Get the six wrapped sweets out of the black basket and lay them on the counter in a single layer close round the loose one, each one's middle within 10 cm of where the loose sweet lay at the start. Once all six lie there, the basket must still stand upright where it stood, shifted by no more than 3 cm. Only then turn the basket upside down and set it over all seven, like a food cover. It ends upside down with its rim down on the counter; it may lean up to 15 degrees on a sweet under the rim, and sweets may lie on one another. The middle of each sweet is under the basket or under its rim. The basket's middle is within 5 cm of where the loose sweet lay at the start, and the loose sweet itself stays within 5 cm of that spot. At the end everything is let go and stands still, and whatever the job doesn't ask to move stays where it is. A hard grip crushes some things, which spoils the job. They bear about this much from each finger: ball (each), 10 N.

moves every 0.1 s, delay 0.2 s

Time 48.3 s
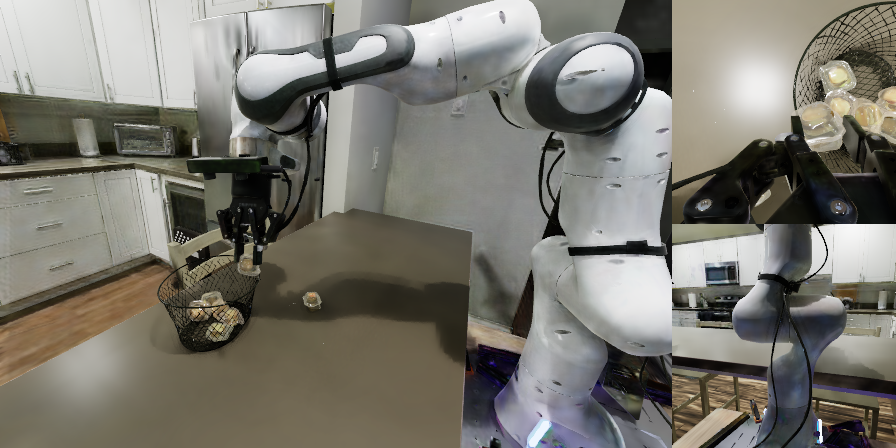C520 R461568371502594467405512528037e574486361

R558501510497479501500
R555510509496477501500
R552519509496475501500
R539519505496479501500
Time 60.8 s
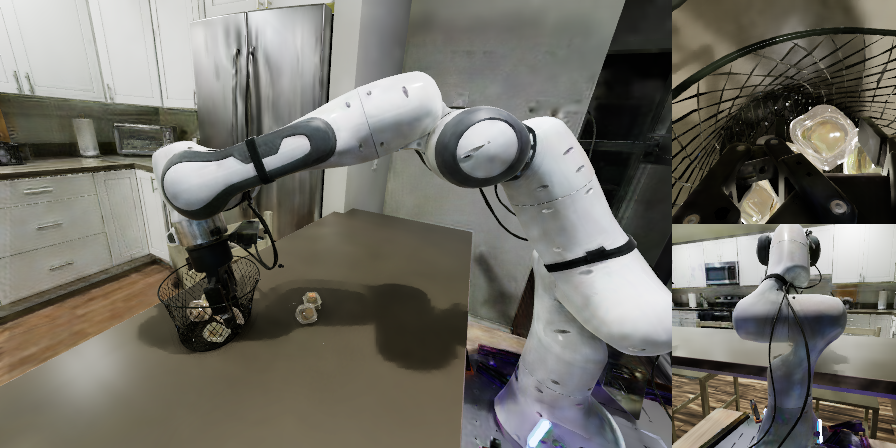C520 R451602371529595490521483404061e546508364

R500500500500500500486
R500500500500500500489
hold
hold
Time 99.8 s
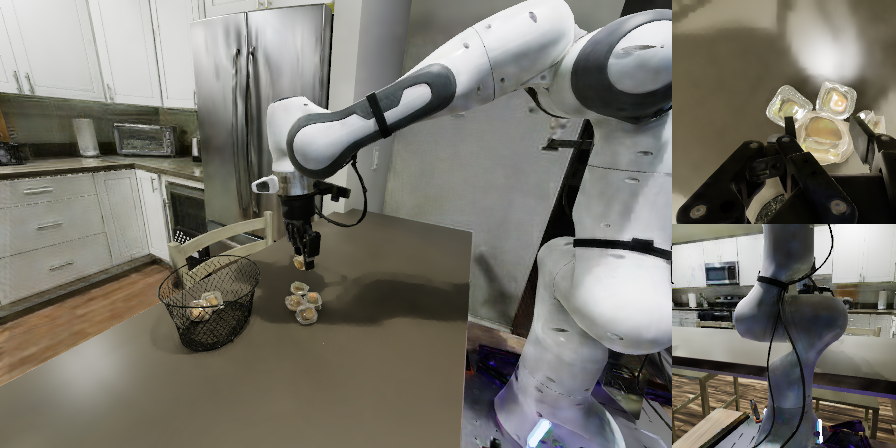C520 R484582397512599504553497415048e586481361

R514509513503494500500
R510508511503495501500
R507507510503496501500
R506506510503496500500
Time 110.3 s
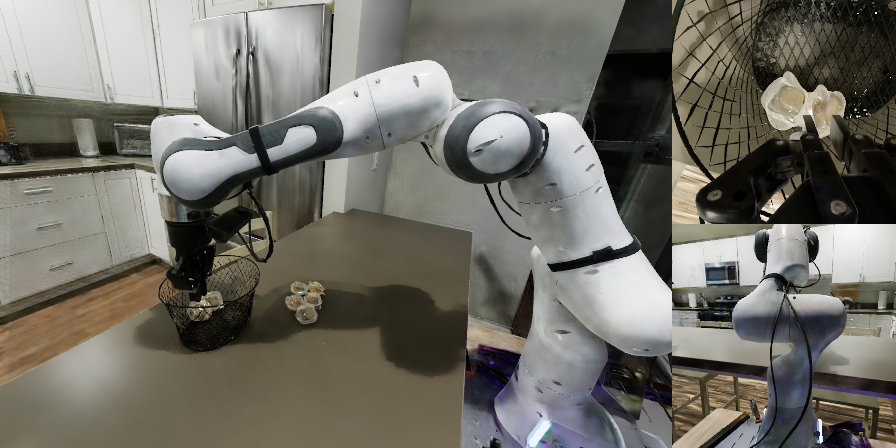C520 R430593376500600500493500400018e548505362

R504508497
R504508497
R504506497
R504504497
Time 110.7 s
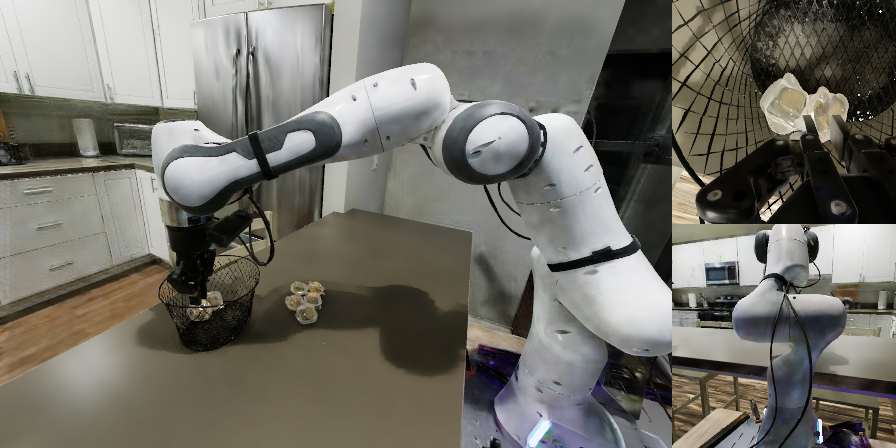C520 R430595376500600500493500400018e548506362

R504503497
R504502497
R504502497
R504500498
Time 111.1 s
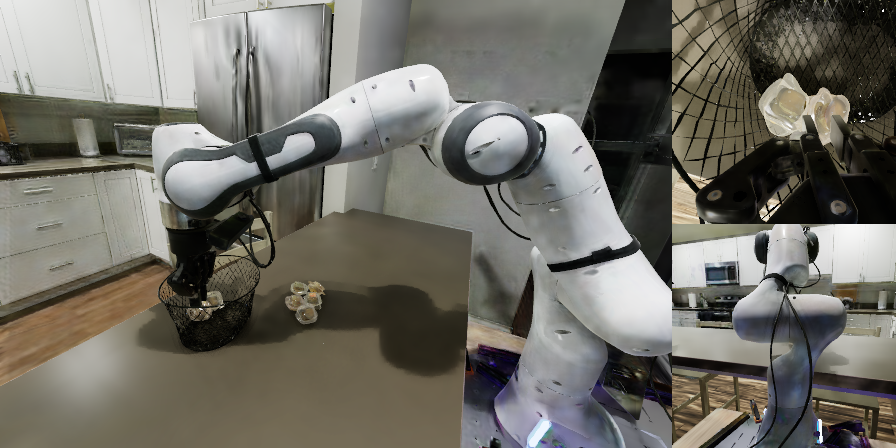C520 R430597376500600500493500400018e548506362

R504499499
R504498500
R504498500
R503498500
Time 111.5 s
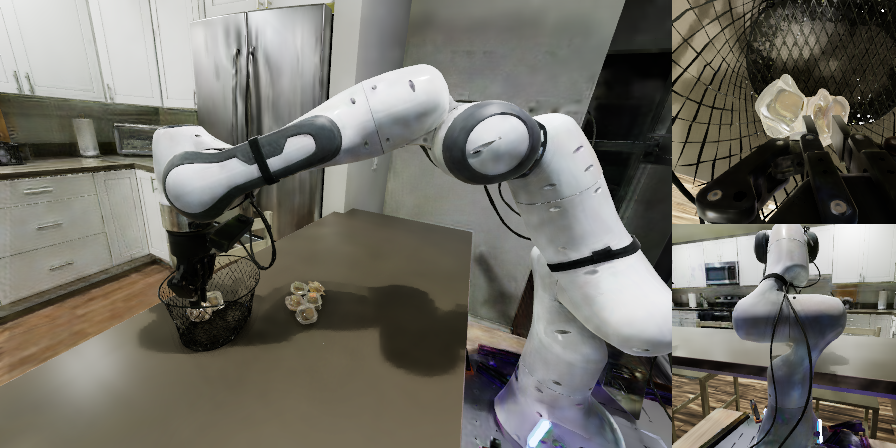C520 R430597375500600500493500400018e548506362

R501498501
hold
hold
hold
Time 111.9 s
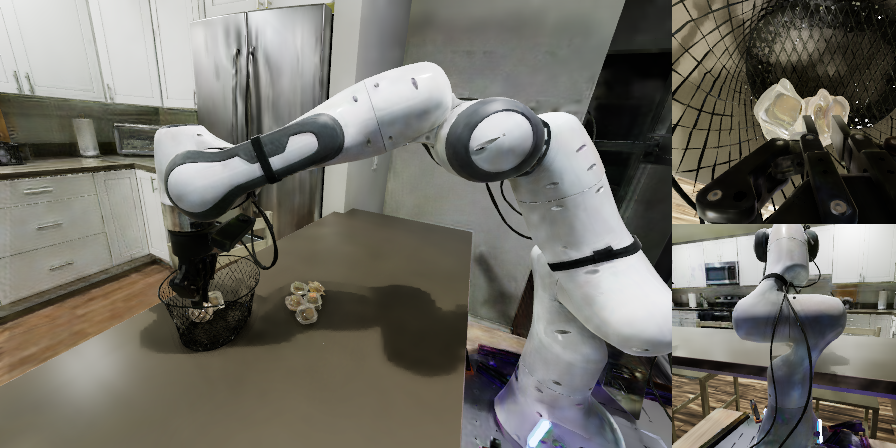C520 R432597375500600499493499400018e549505362

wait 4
R503500498
R506500495
R512500491
R517500487
R516500488
R517500488
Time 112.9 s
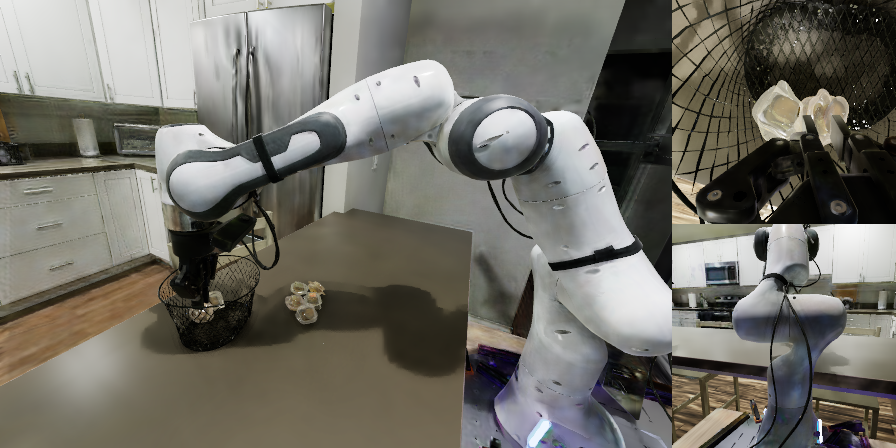C520 R433597374500600499494499400018e549504361

R516501489
R515501490
R512501491
R509501494
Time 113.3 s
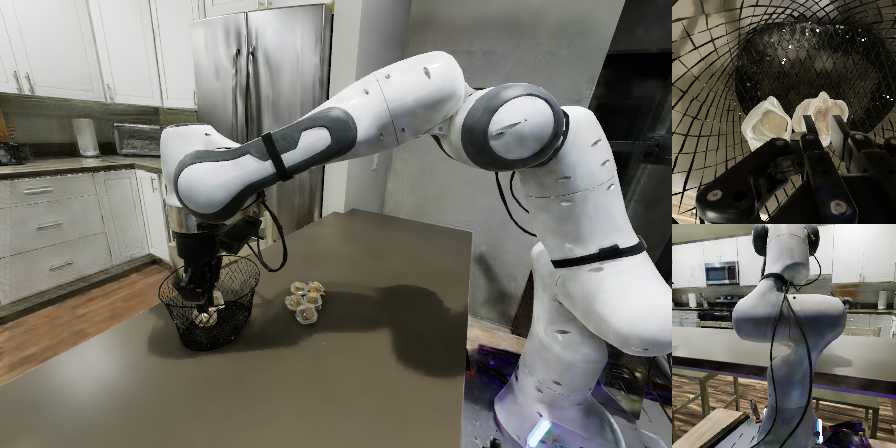C520 R436596371500600499495499400018e552501361

R506501495
R504501497
R502501497
R498497495502507505534
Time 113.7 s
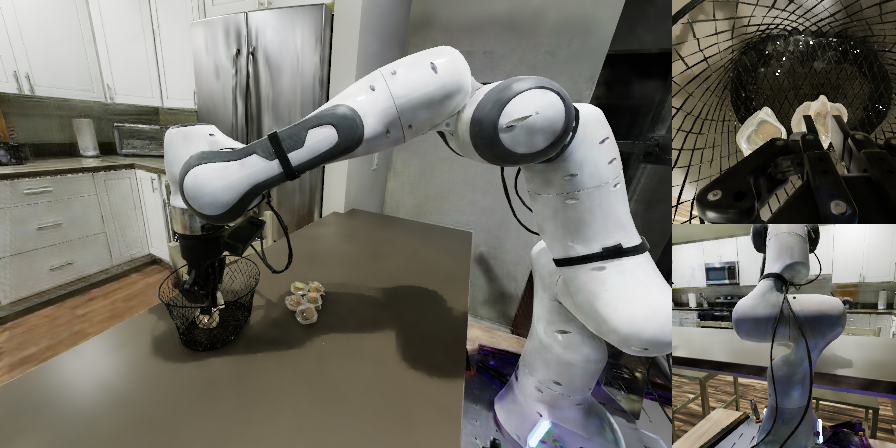C520 R438596370500600499495499400018e554499360

R494492492503513510534
R496492494503511509531
R501493497502507505522
R504496502502504502513
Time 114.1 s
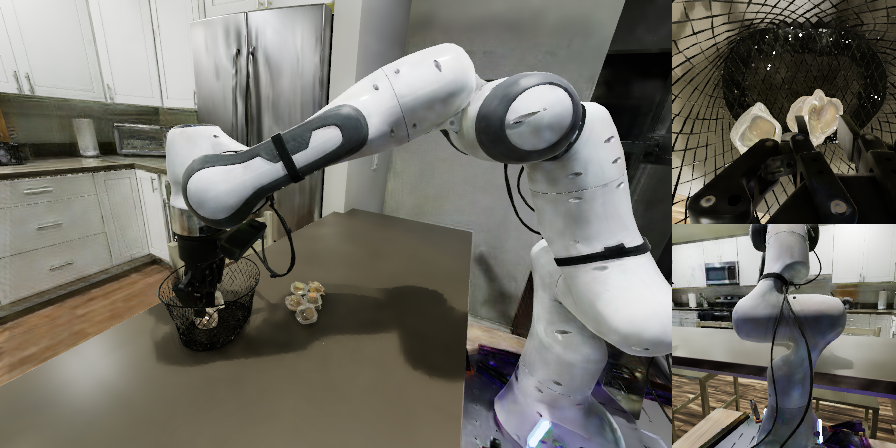C520 R436596368494600500488499401035e555498359

R503498505
R502500506
R501500505
R500500503
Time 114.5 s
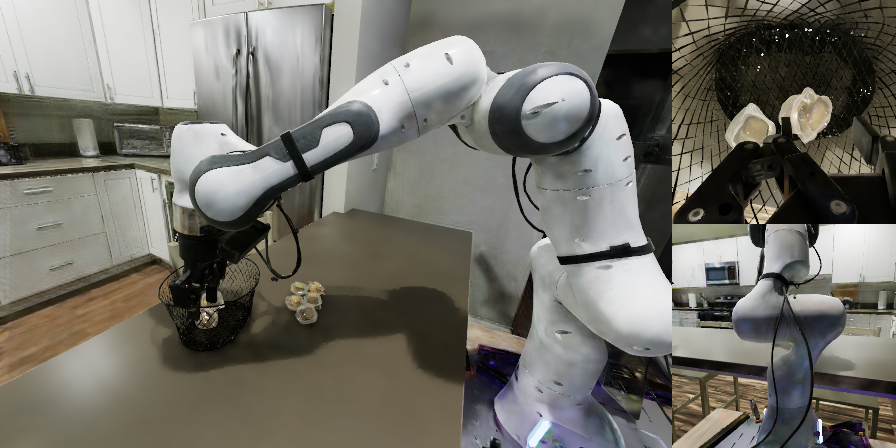C520 R437594367491600501484499401053e558496358

hold
hold
hold
hold
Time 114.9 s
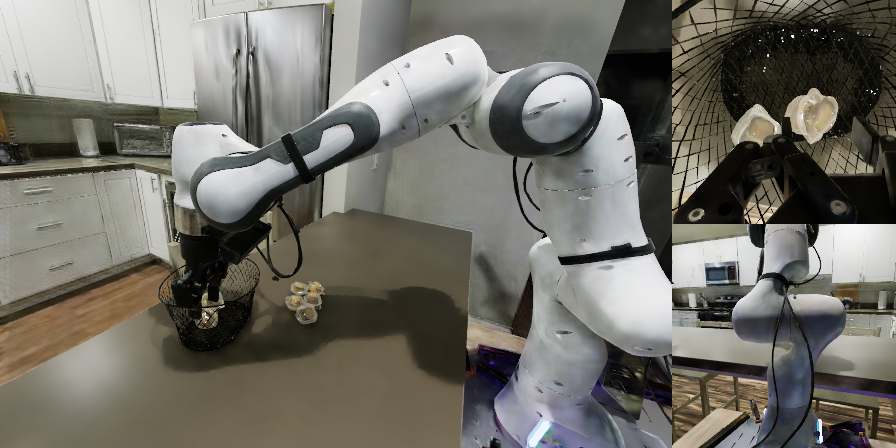C520 R437595368491600502483500401053e558495358

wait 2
R500501500500506501500
R500502500500512501500
R500503500500516502500
R501503500500518503500
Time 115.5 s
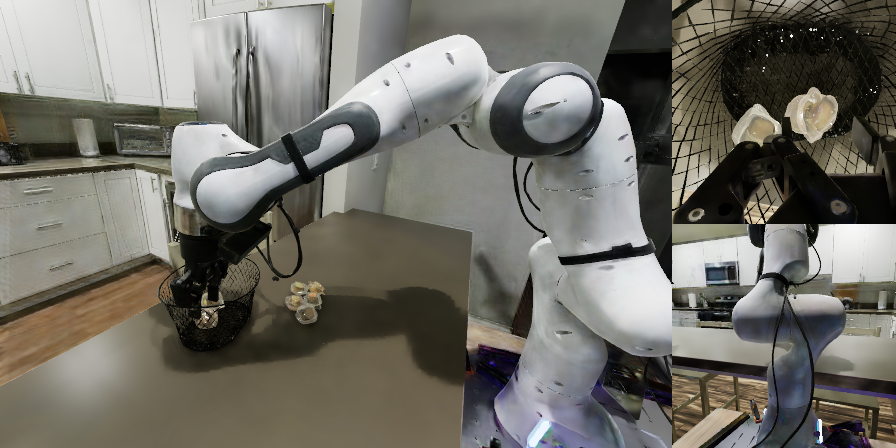C520 R437594368491600502480501402053e558495358

R501507500500513502500
R502511500500508501500
R503509500500504500500
R502510500
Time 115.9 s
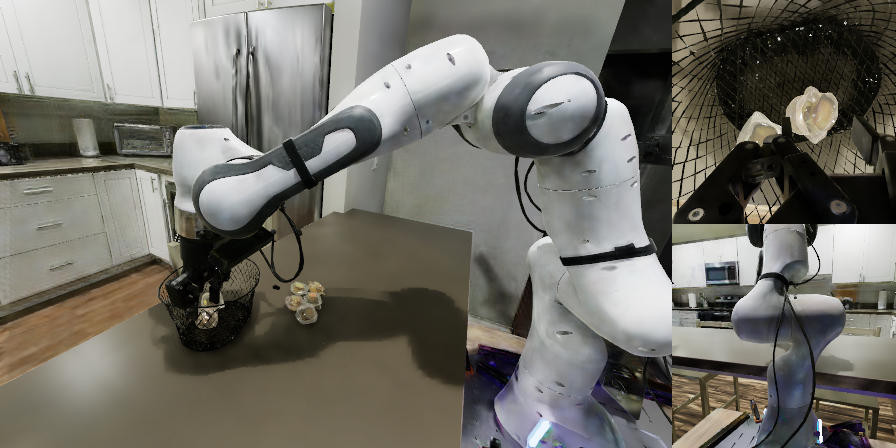C520 R436596368489599504465500406053e558495357

R501510500
R500511499
R499512499
R499513500
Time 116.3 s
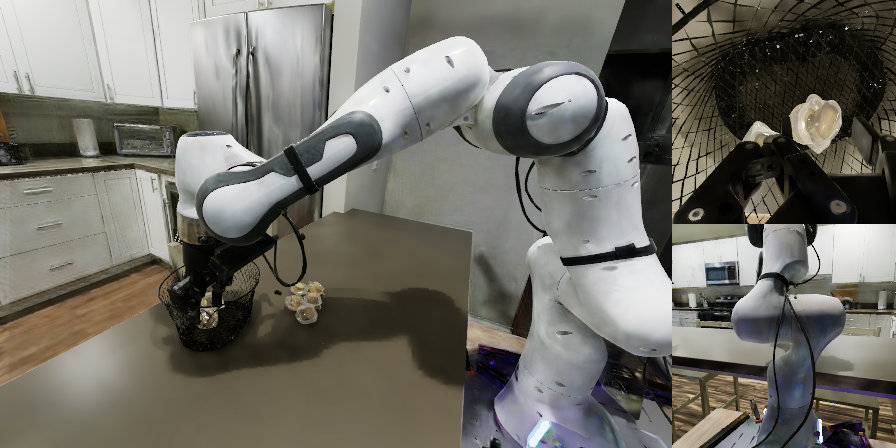C520 R437598368489599504463500407053e558495357

R498514500
R497512500
R496510500
R496507500
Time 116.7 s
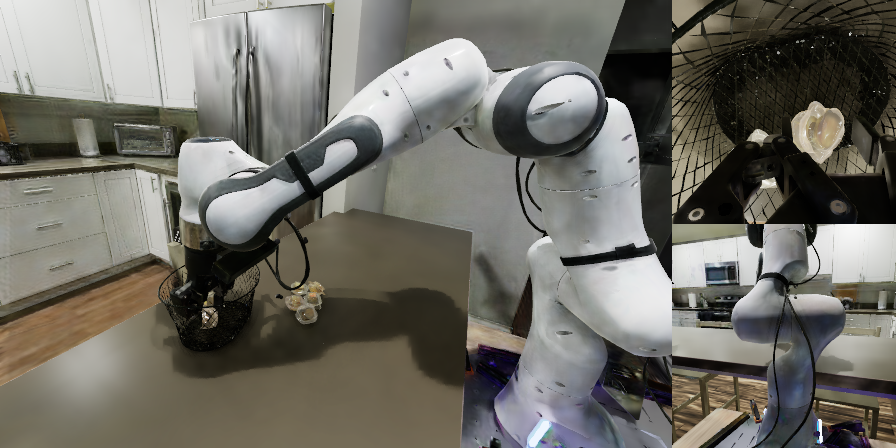C520 R438600368489599504463500407053e558495357

R496506500
R496505500
R496504500
R496501500
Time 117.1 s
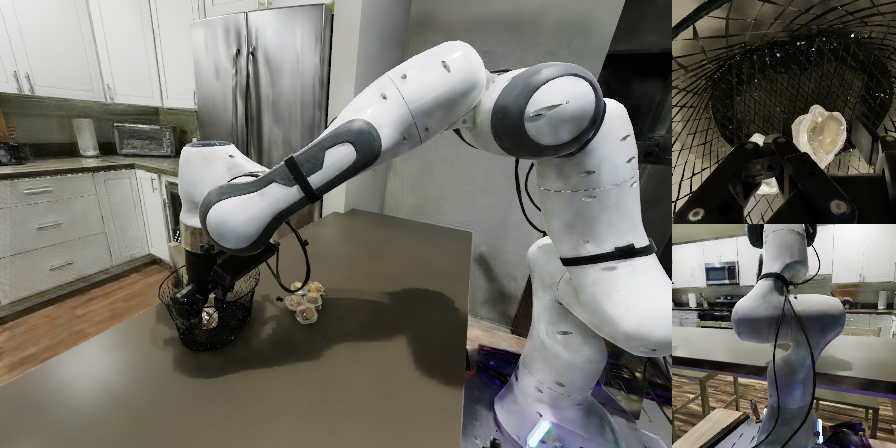C520 R438601368489599504463500407053e558496357

R497499501
R497498501
R498499501
R500499500
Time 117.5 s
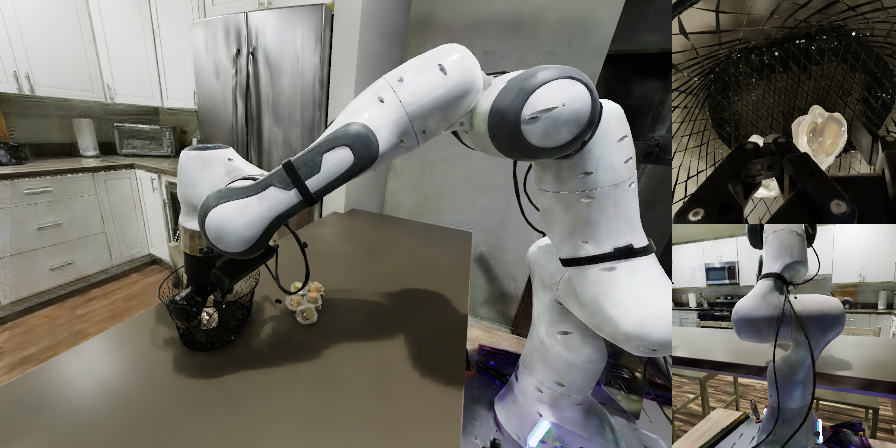C520 R437603368489599504463500407053e557496357

hold
hold
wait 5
R501500500500500500483
R501500500500500500483
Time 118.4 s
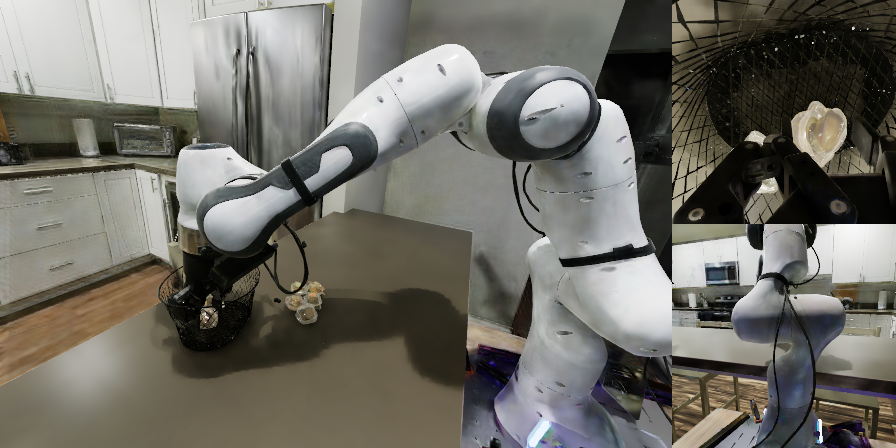C520 R437602368489599504463500407053e557496357

R501500500500500500486
hold
hold
hold
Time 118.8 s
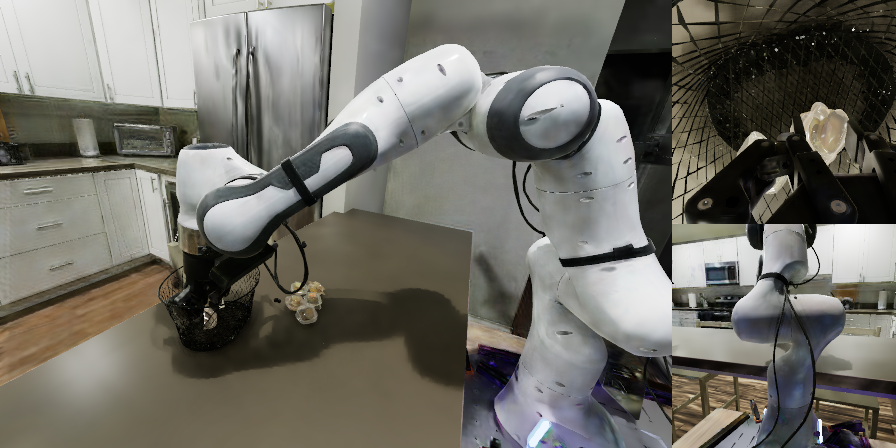C520 R437602368489599504463500407035e557496357

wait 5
R502488499
R504476499
R509455500
R514436501
R524425506
R532422510
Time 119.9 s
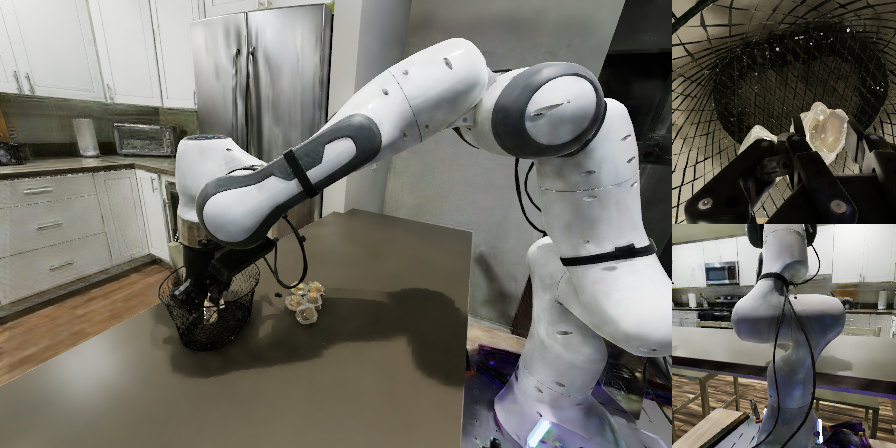C520 R438597368489599505463500407035e559495357

R541441515
R547463517
R552483518
R544495514
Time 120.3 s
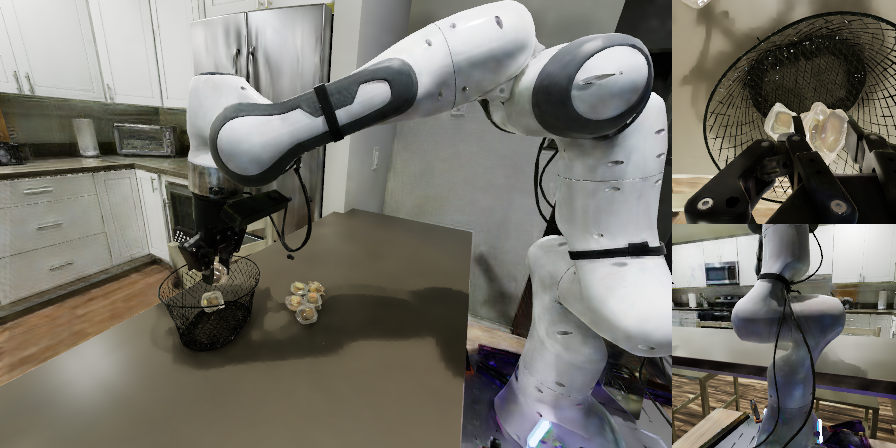C520 R444576371489599505461500408035e569488356

R544499514
R545500515500497501500
R548500517500497502500
R540500515500497503500
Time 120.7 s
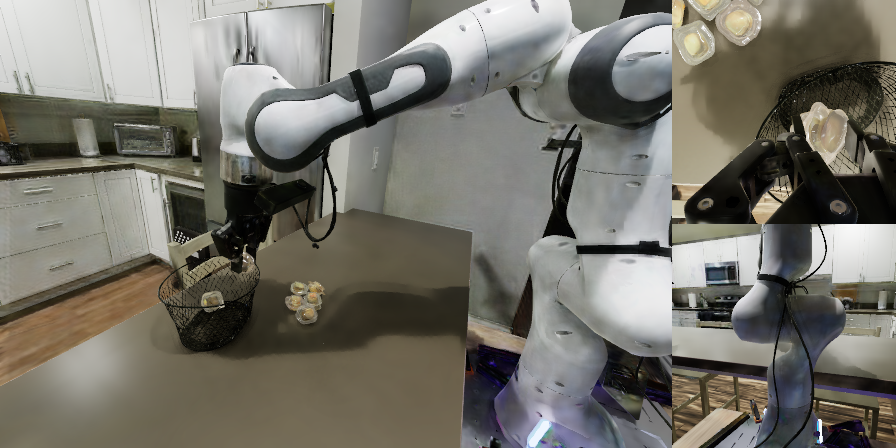C520 R457573376491599505460501408035e580483357

R540503515500497503500
R541506515500497503500
R545510517500497503500
R537508514500497504500
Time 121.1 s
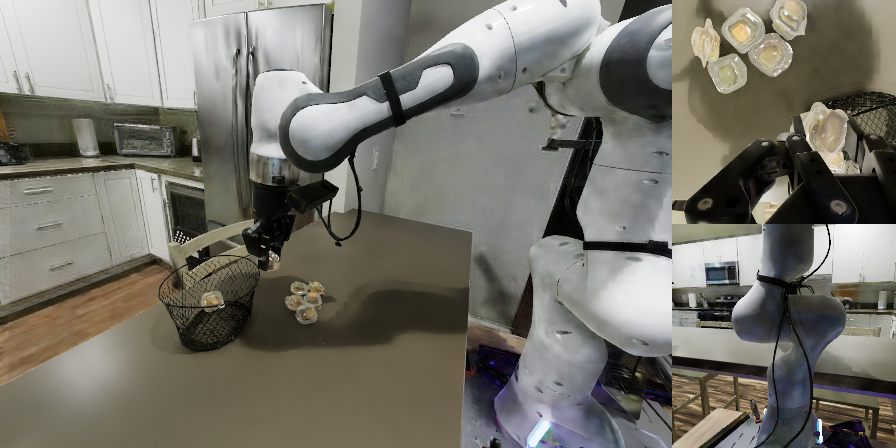C520 R467574380492600505460501409035e588480357

R538510514500497504500
R539511514500496504500
R542514516500496504500
R535511514501497504500
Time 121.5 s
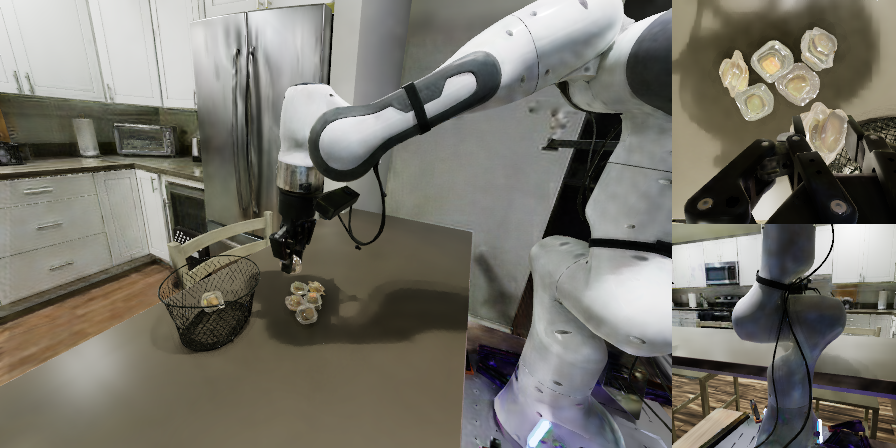C520 R479577385492600505459501409035e597478357

R536512514501497504500
R534512513501497504500
R533512513501497504500
R530511513501497504500
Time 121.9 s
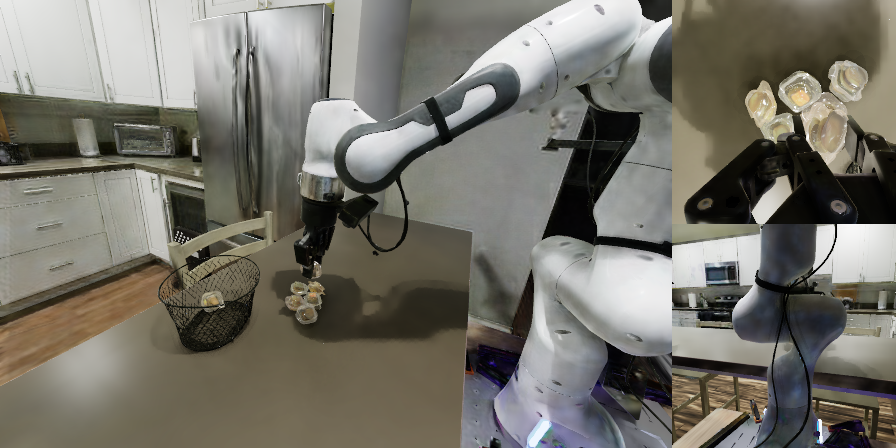C520 R490582389492600504459501409035e604477357

R523507511501497504500
R517507508501497504500
R512507506501497504500
R508508506501497504500
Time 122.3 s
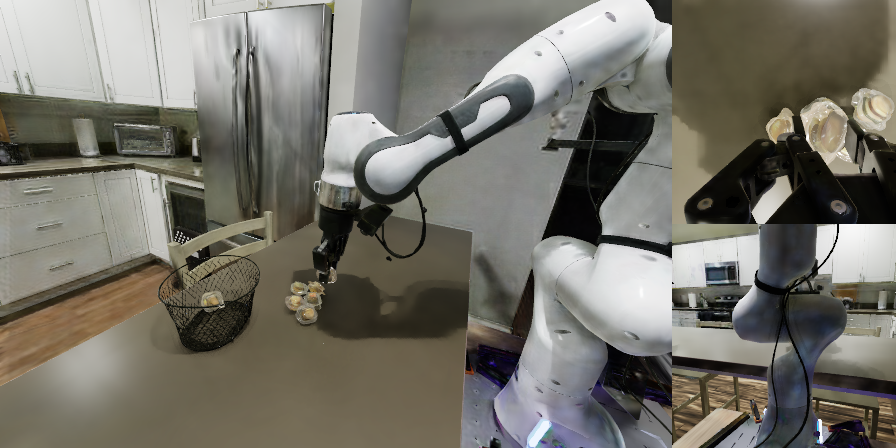C520 R497586392492600504459501409035e609477356

R507507506501497503500
R506506507501497503500
R505506507501497503500
R504505507501497504500
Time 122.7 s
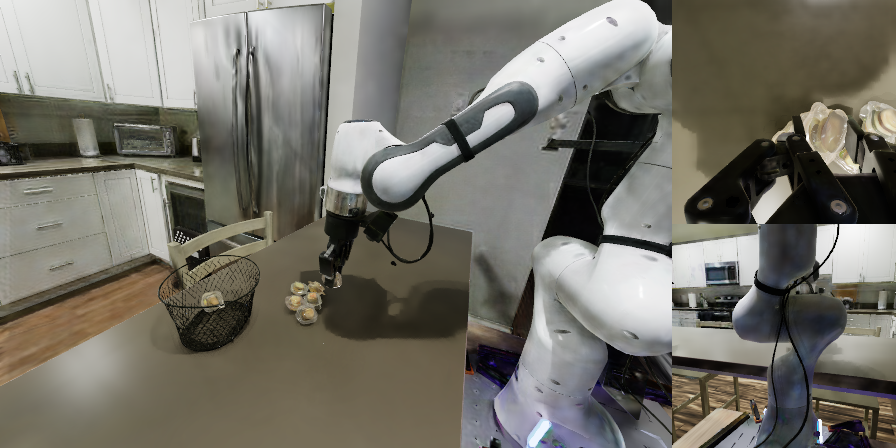C520 R500589392492600504459500409035e611477356

R504505507501497504500
R502502506501497503500
R501500505501497503500
R500497505501497503500
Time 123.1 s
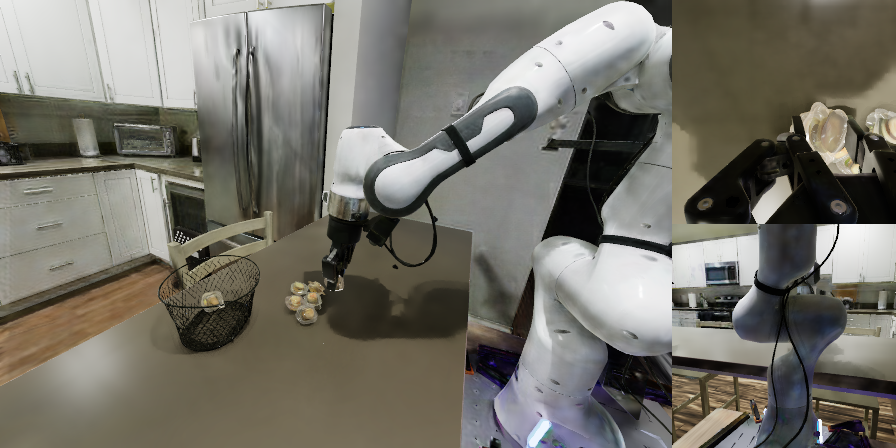C520 R502592393492600504459500409035e611477356

R499497505501497503500
R499497505501497503500
R499497505501497503500
R500497504501498503500
R501498502
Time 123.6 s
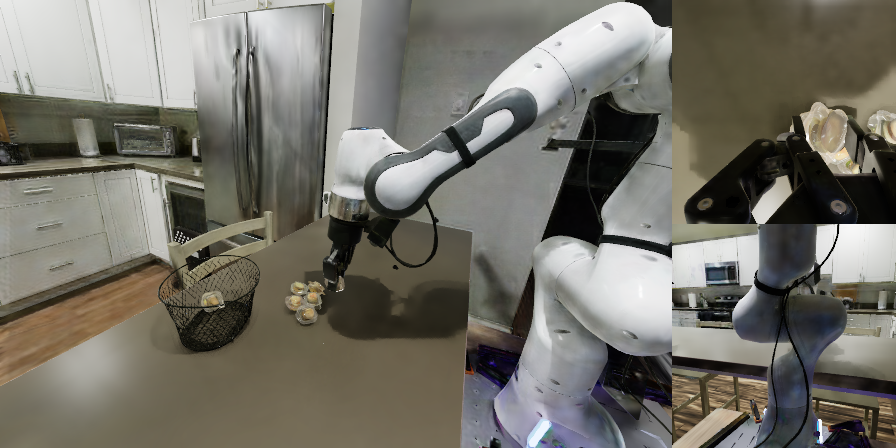C520 R502592393491600504460500408035e611477356

hold
hold
hold
hold
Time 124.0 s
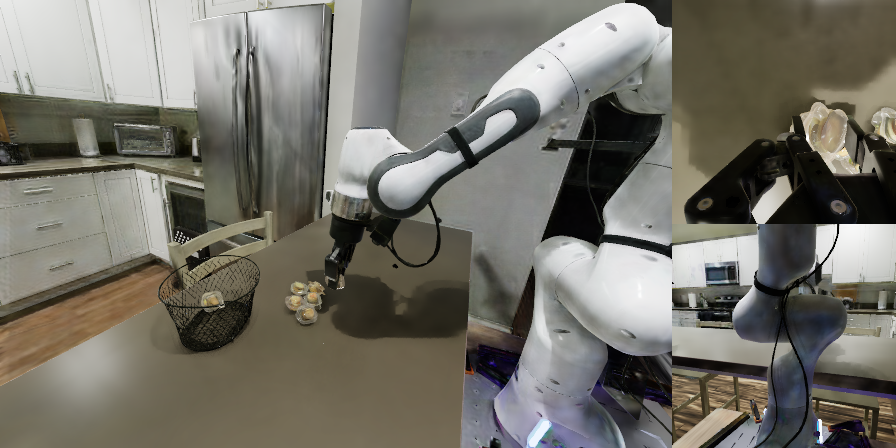C520 R502591394489599505462500408035e613477356

hold
hold
hold
hold
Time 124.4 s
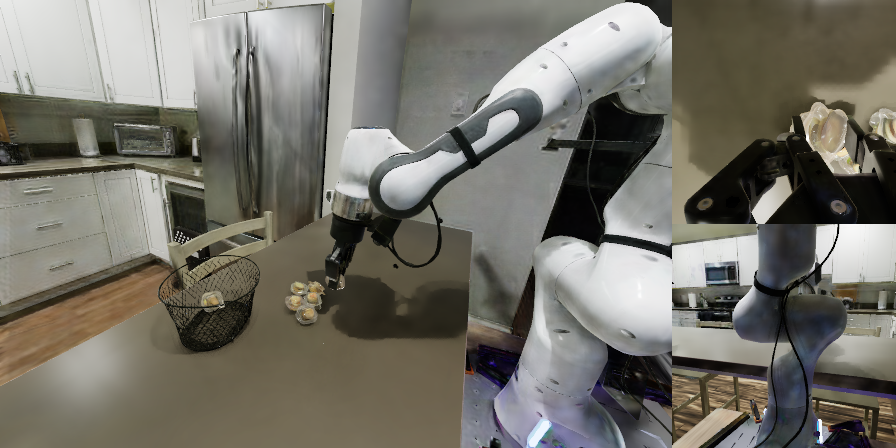C520 R503591394488599505462500407035e613477356

R499510500
R498520500
R498528500
R498532500
R498529500
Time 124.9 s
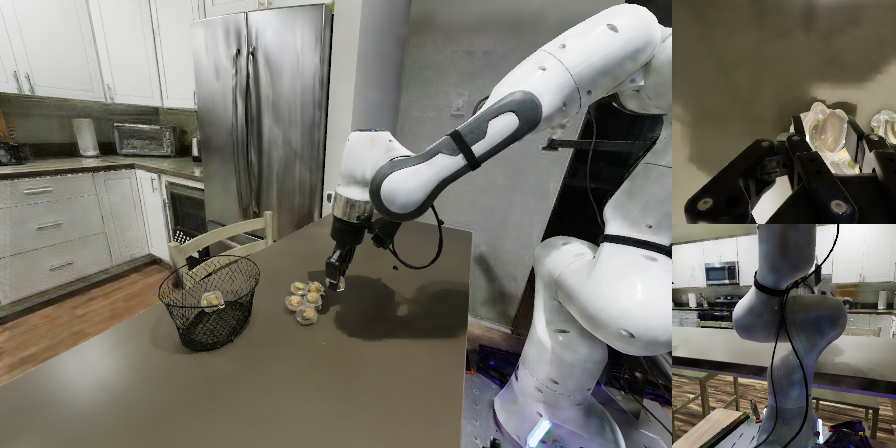C520 R503592394488599505462500407035e613477356

R497523501
R497515501
R496508501
R497504501
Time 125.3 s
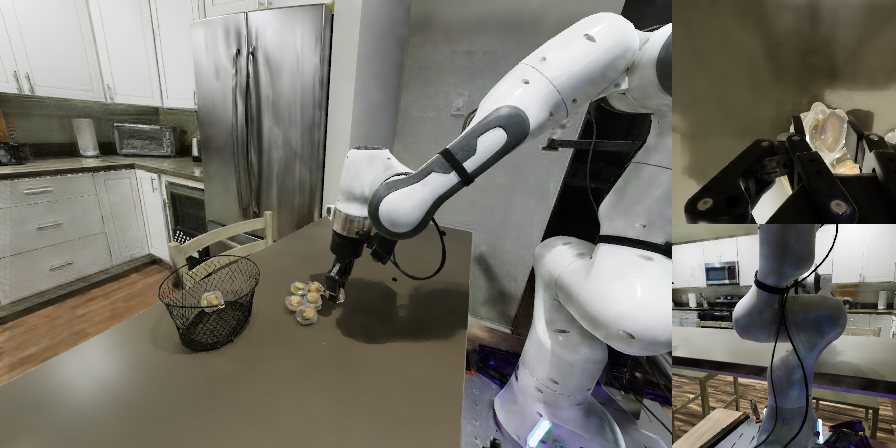C520 R503601394488599505462501407035e608477357

R497503500
R497503500499501500515
R497503500499501500515
R497503500499501500512
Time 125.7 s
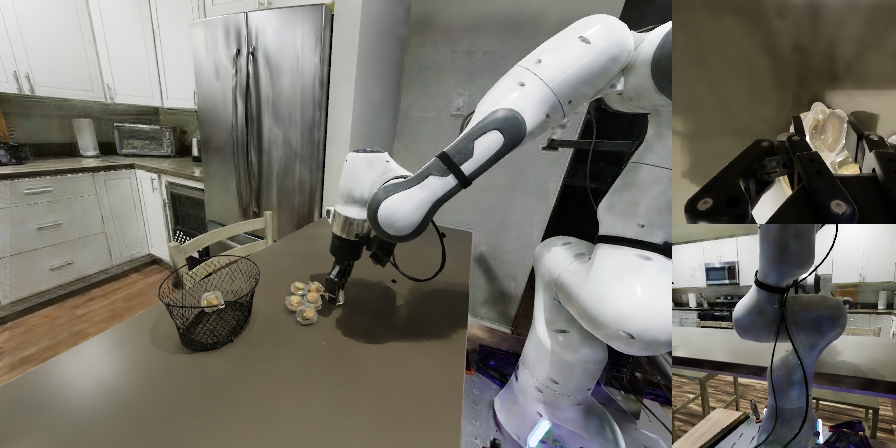C520 R503602394488599506462501407037e607477357

R497502500
R498501501
R498500501
R498499501
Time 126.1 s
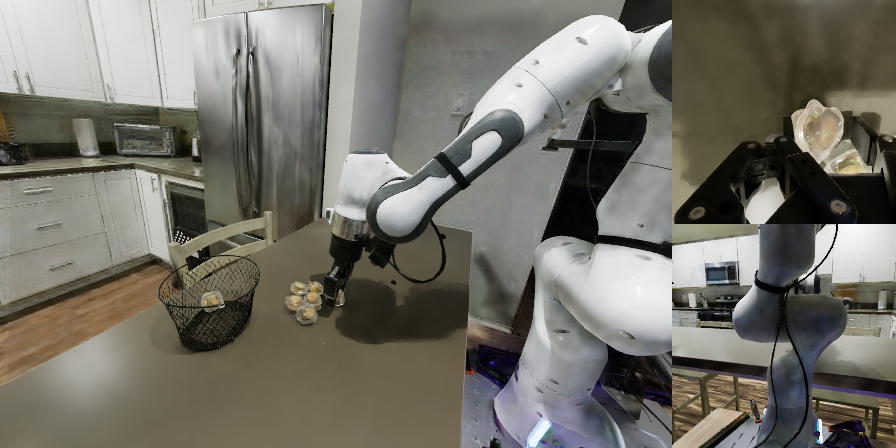C520 R503602394488599505462500408050e606477357

R498499501
hold
hold
hold
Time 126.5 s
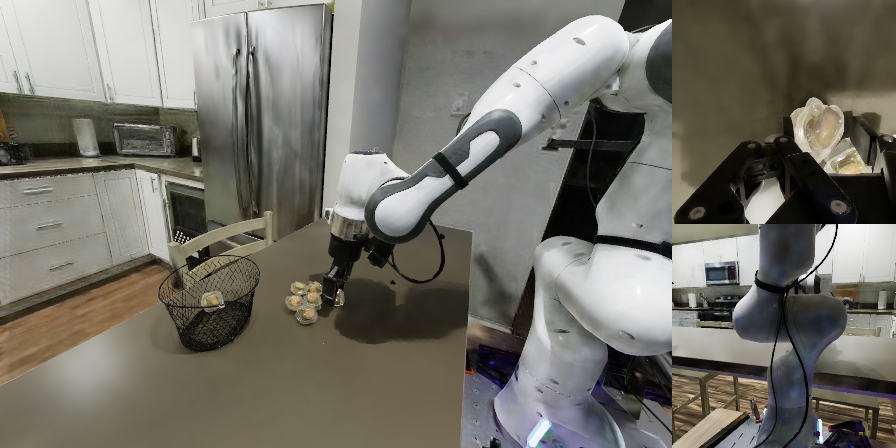C520 R502602394488599505461500408050e606477357

R501493499
R501486499
R501472499500502500500
R502460498501504501500
R490448495502508502500
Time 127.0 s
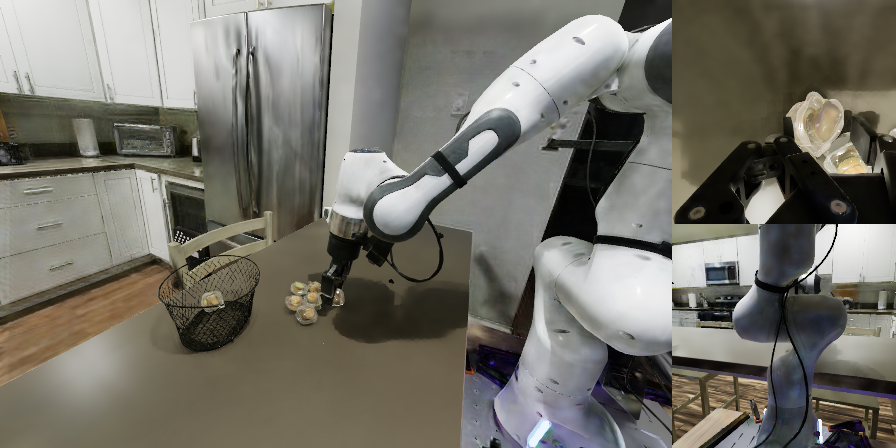C520 R501601394488599505461500408050e606477357

R478441491503512504500
R469449488503512504500
R464461488503512503500
R463473490503511501500
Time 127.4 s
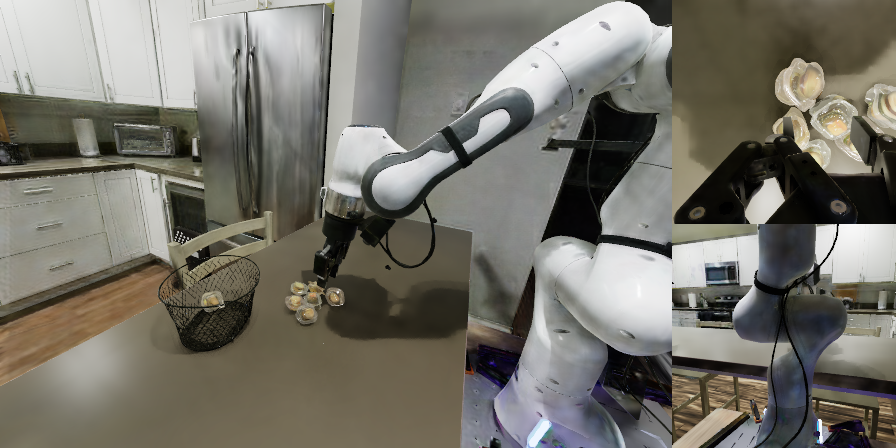C520 R495588394484599506456499410050e610477356

R473485494503509500500
R470489495503509499500
R467488496504510500500
R461485495504510500500
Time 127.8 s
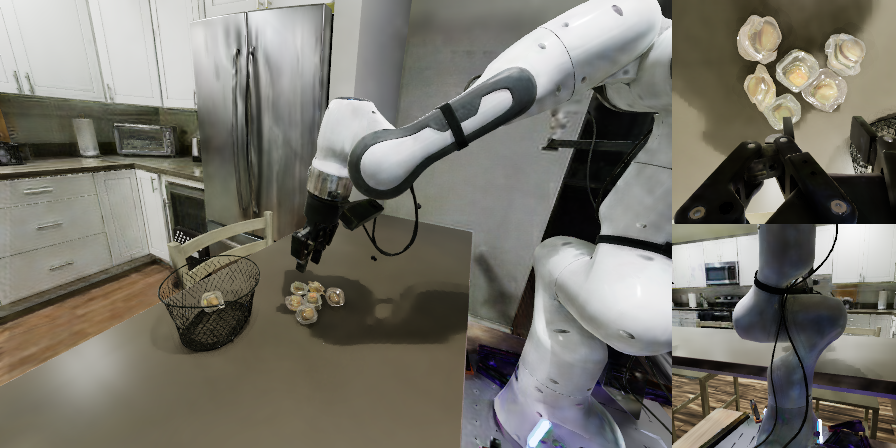C520 R485579390480598509449497414050e607477355

R470488496504508499500
R467490495503508500500
R464492495504509500500
R458492494504510501500
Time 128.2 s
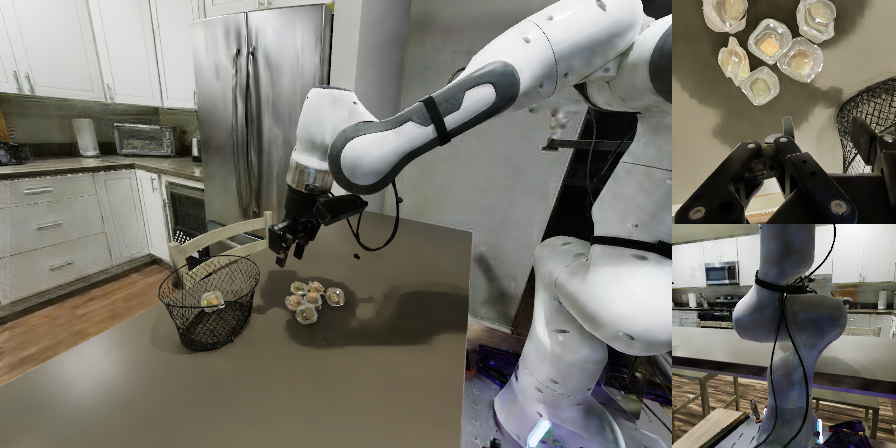C520 R475575388478597511443497418050e601478356

R467494495503509500500
R464497493503509500500
R462499493503509501500
R456499492504510502500
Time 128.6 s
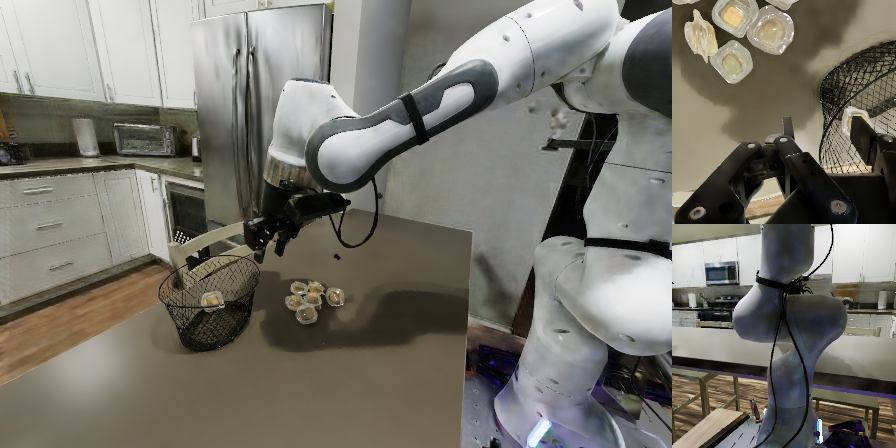C520 R464573386476596514438496422050e593479356

R465500493503508501500
R462501493503509501500
R460502493503509502500
R454502493504511503500
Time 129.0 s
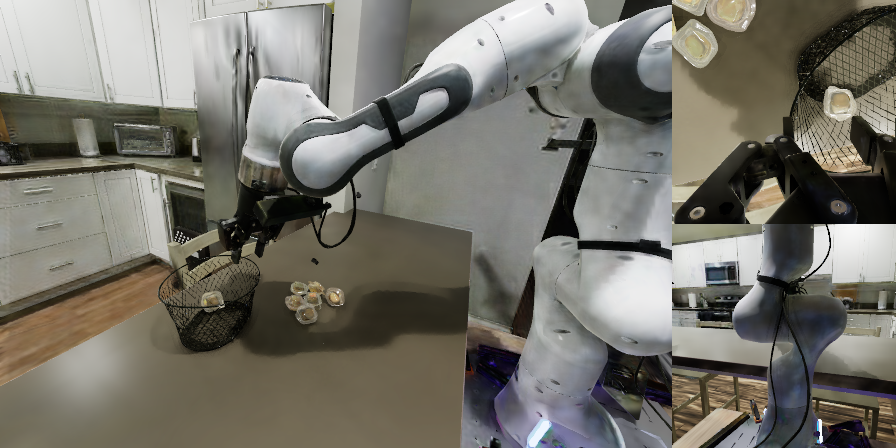C520 R453573383475595516433495426050e584481357

R464502493504509502500
R472513495503509502500
R480521497503508502500
R485525499503508503500
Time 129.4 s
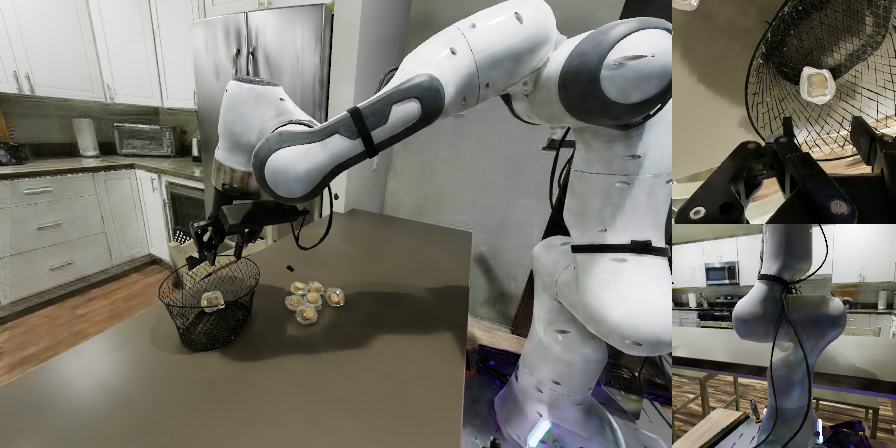C520 R442574381473594519428493431050e576485358

R486524499503508503500
R489518499503506503500
R492514499503505503500
R494510500503504503500
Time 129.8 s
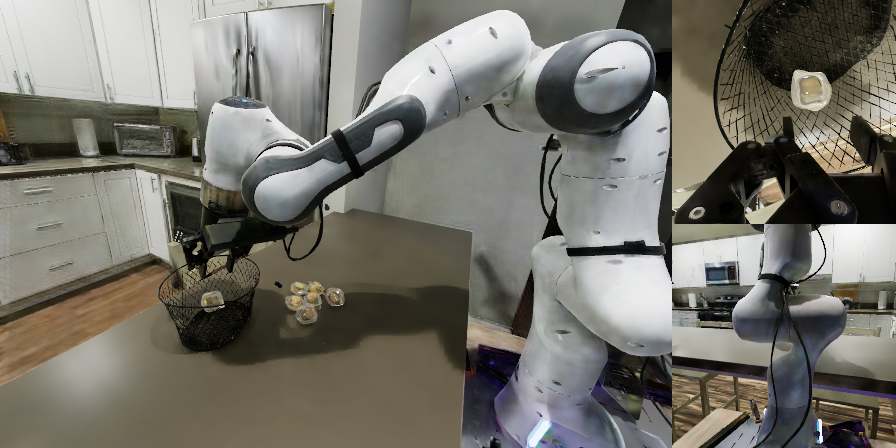C520 R438582381473594521424493435050e570487358

R496508501503504502500
R498507501503503502500
R499507501503503502500
R499508501503503502500
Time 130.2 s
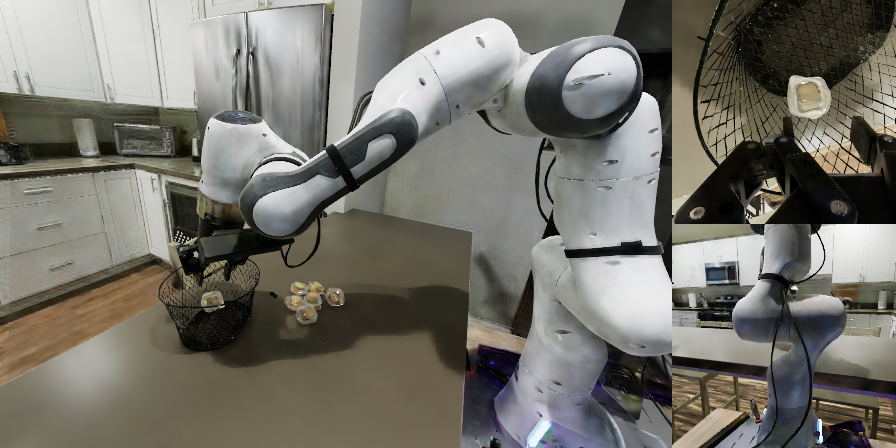C520 R436586381472594522423492437050e568489358

R500509500502503502500
R500506500502502502500
R501503499502502502500
R502501499503502502500
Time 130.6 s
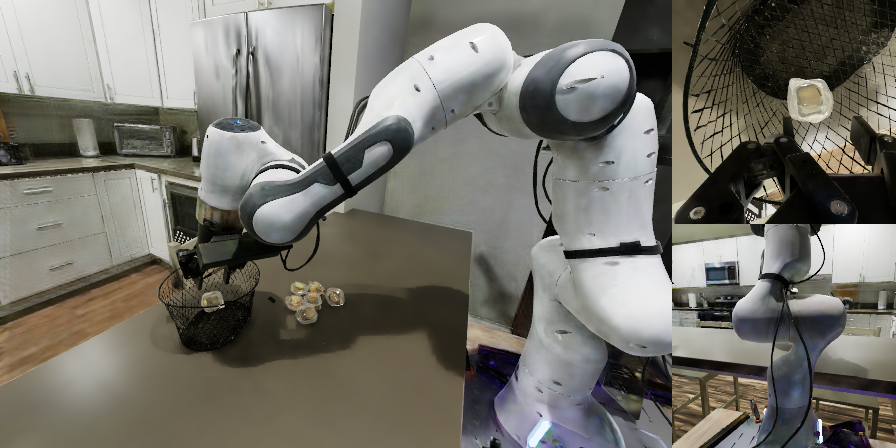C520 R436588381472593523422492438050e566490359

R503499499503502501500
R503499499503501501500
R503499499
R503499499
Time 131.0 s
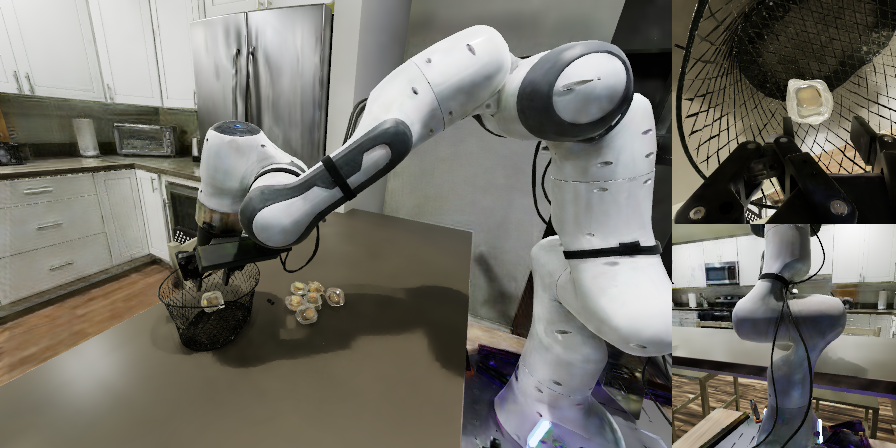C520 R435589381472593523422492438050e566490359

R503499499
R503498500
R503498500
R503497501
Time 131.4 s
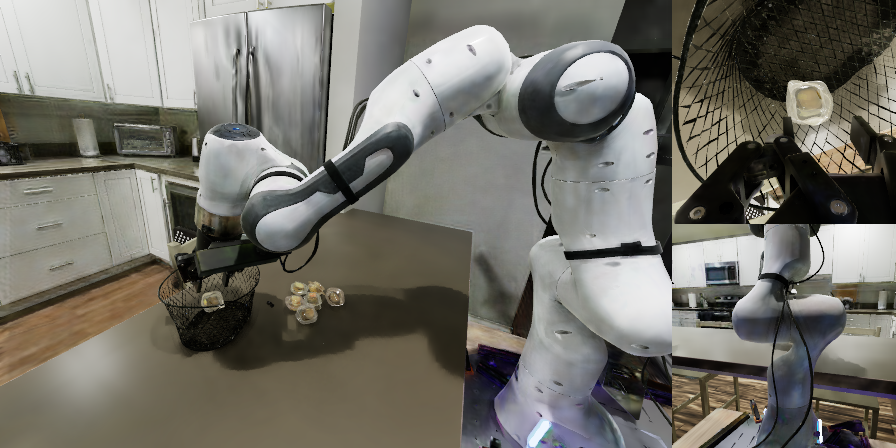C520 R435590381471592525421492439050e566490358

R503497500
R502498500
hold
hold
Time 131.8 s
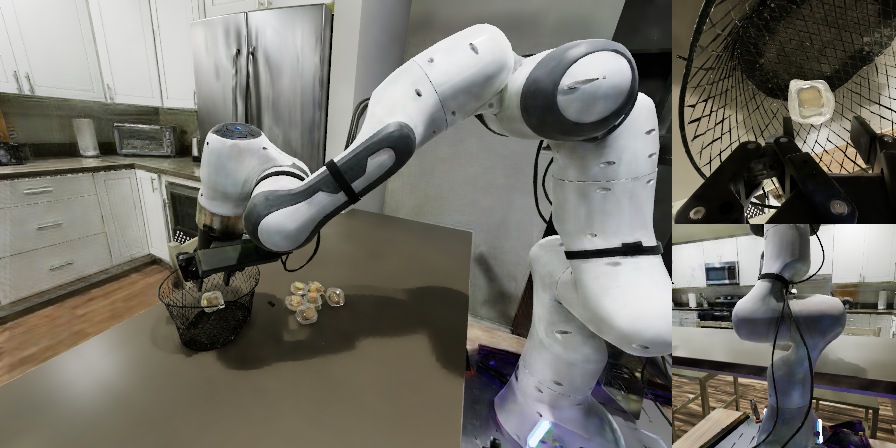C520 R436589381471592525421492439050e566489358

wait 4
R498510501499501500500
R497518503499502500500
R496520503
R494523504
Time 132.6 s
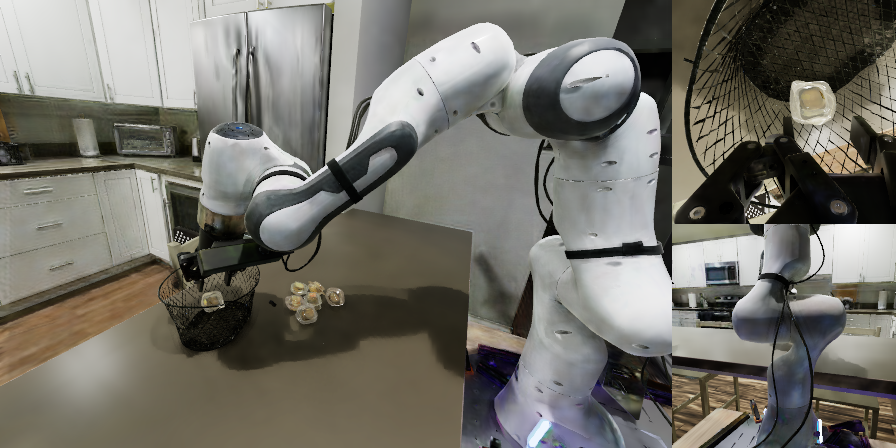C520 R437589381471592525421492439050e567489358

R492522503
R492520503
R492517503
R492514502
